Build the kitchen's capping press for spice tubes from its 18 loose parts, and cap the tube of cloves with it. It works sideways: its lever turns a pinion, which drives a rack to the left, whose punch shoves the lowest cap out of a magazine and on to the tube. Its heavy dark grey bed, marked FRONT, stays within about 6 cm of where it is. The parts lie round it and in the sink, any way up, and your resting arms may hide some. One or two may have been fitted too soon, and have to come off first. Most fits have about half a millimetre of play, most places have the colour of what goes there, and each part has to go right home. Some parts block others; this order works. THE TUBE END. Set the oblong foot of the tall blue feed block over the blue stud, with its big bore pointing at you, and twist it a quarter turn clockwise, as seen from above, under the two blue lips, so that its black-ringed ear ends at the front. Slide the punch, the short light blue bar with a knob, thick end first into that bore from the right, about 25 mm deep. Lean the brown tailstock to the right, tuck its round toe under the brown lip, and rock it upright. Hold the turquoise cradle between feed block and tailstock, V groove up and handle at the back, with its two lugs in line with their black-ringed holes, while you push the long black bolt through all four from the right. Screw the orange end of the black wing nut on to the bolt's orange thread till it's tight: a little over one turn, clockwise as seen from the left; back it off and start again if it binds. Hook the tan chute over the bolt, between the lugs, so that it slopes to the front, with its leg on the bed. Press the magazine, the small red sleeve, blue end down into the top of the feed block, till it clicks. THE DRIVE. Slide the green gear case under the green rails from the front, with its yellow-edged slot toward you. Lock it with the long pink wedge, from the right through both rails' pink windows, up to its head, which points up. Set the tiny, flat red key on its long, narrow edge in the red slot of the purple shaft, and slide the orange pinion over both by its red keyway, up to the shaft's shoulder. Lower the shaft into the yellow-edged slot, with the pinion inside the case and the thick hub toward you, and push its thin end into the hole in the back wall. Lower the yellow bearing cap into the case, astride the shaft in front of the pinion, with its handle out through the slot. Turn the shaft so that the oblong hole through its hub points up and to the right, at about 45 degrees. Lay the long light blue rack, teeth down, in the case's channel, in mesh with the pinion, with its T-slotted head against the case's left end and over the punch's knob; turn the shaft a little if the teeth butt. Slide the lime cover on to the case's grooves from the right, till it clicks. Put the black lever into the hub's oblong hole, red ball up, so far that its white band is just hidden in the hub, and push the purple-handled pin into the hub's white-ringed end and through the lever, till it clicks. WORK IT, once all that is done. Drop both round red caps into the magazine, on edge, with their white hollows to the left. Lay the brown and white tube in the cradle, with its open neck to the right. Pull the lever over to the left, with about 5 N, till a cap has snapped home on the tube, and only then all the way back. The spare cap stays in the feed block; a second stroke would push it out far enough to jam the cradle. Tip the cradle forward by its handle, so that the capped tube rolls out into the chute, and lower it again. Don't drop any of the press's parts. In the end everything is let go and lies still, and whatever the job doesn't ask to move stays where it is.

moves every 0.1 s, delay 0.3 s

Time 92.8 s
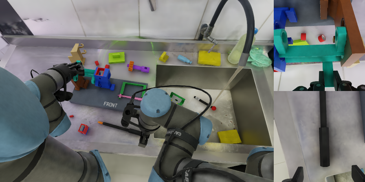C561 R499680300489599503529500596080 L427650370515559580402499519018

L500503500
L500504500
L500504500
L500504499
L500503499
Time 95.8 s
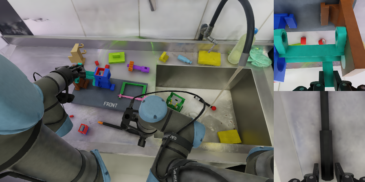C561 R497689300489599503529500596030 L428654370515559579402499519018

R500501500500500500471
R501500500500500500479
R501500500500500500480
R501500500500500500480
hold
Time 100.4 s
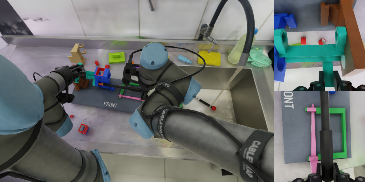C561 R499669344490598519520483597021 L428654370515559579402499519018

R491500502
R491500502
R491501502
R490500502
R490500502
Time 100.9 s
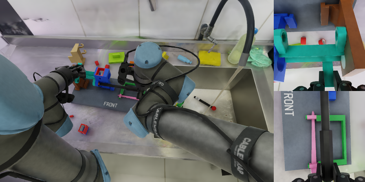C561 R495669345490598519520483597021 L428654370515559579402499519018

R490500502
R490500501
R488500502
R485500503
R487500503
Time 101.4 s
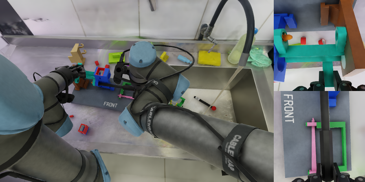C561 R491669346490598519520483597021 L428654370515559579402499519018

R486501502
R486501502
R483501503
R484500503
R485500503
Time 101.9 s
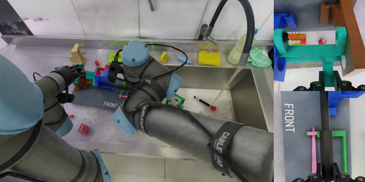C561 R485669347490598519520483597021 L428654370515559579402499519018

R489500502
R490500502
R490500502
R489500502
R490501502
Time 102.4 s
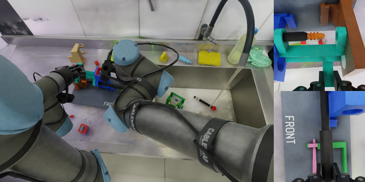C561 R480669348490598519520483597021 L428654370515559579402499519018

R491501501
R492500501
R493500501
R493500502
R493501501
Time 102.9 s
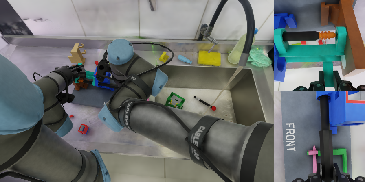C561 R475669349490598519520483597021 L428654370515559579402499519018

R494500501
R495500501
R495500501
R496501501
R496501500
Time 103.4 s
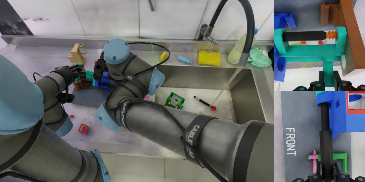C561 R473669350490598519520483597021 L428654370515559579402499519018

R496500500
R496500500
R496500501
R496501501
R496500501
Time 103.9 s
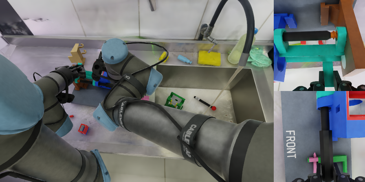C561 R472669350490598519520483597021 L428654370515559579402499519018

R497500500
R497500500
R496501500
R496501501
R496501501
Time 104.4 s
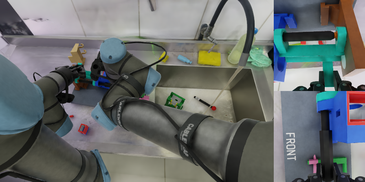C561 R471669350490598519520483597021 L428654370515559579402499519018

R498500500
hold
hold
hold
hold
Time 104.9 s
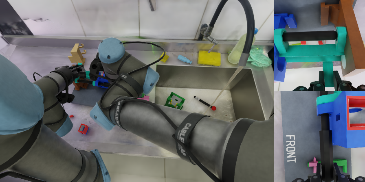C561 R469669350490598519520483596021 L428654370515559579402499519018

R497500500
R495500501
R494500501
R494500501
R494500501
R493500501
R495500501
R495500501
R496500501
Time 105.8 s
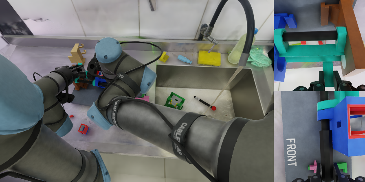C561 R467669351490598519520483597021 L428654370515559579402499519018

R495500501
R496500500
R496500500
R496500500
R496500501
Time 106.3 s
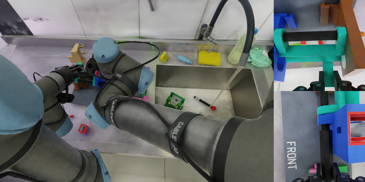C561 R466669351491598519520483597021 L428654370515559579402499519018

R496500501
R496499500
R496499500
R496500500
R495500501
